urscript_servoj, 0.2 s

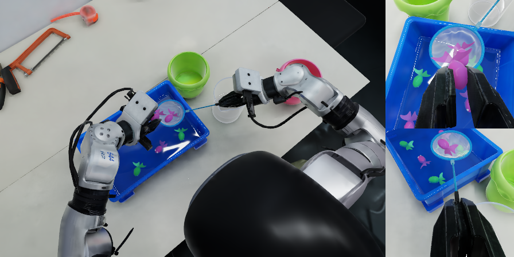R joints 7 -56 -21 -25 36 34 53, 239 -186 149, 51 66 -56, 79 -61 -1, 4. L joints -73 35 -48 5 -31 45 -48, 317 -37 147, 9 -72 -69, -99 -10 -3, 15. Camera 96 39 726, 24 -21 -95, -66 -75 0
servoj([0.1257, -0.9818, -0.3591, -0.4450, 0.6269, 0.5868, 0.9265]) # right
rq_move(242) # right
servoj([-1.2719, 0.6173, -0.8419, 0.0851, -0.5446, 0.7920, -0.8398]) # left
rq_move(208) # left

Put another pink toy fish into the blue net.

rq_move(255) # right
servoj([-1.2910, 0.5399, -0.8656, 0.1383, -0.5219, 0.8040, -0.7955]) # left
rq_move(233) # left
